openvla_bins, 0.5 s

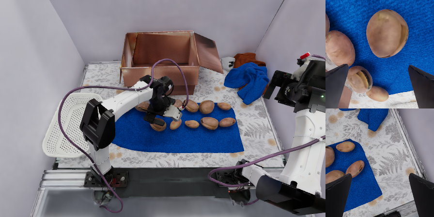R 445 -46 650, 30 -25 92, 92 32 -21, 84. L -33 32 858, 19 54 82, -41 80 -44, 92. Camera 852, -2 -51 -86

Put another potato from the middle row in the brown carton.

128 128 128 128 128 128 232 128 128 128 130 129 127 255
